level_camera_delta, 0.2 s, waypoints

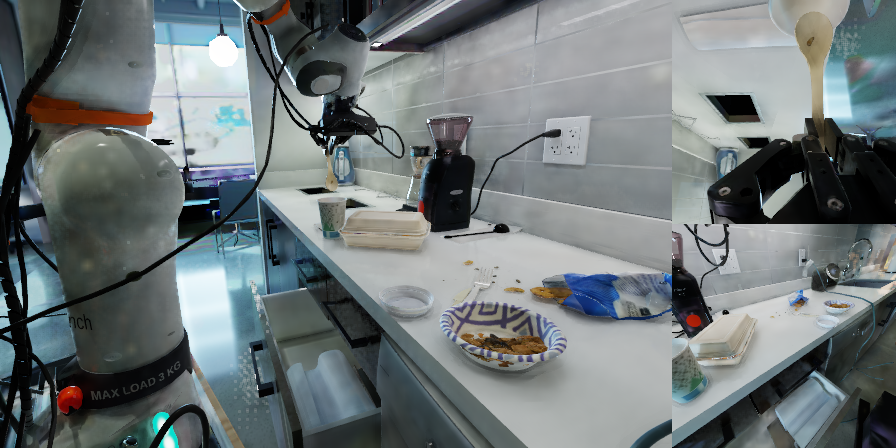R -25 30 1034, -19 71 68, -96 0 -28, 10. Camera 290, -1 24 97, 100 4 0

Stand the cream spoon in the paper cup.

R500512500500500500491
